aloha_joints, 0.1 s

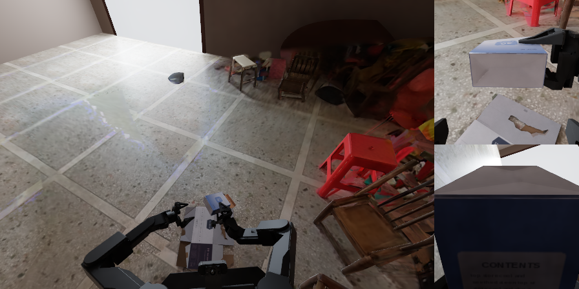R joints -57 27 113 -82 12 -50 35, 515 -44 321, 90 43 -1, 14 -27 95, 62. L joints 55 -52 -79 92 61 -23 0, 465 134 388, 42 -86 -30, -90 -44 0, 89. Camera -48 -16 1464, 70 -3 -71, -5 -100 -1
[0.966, -0.916, -1.379, 1.604, 1.068, -0.402, -0.001, 0.89, -0.989, 0.469, 1.978, -1.432, 0.214, -0.866, 0.606, 0.62]

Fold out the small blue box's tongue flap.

[0.966, -0.915, -1.379, 1.604, 1.068, -0.402, -0.001, 0.90, -0.986, 0.461, 1.974, -1.427, 0.214, -0.871, 0.602, 0.52]
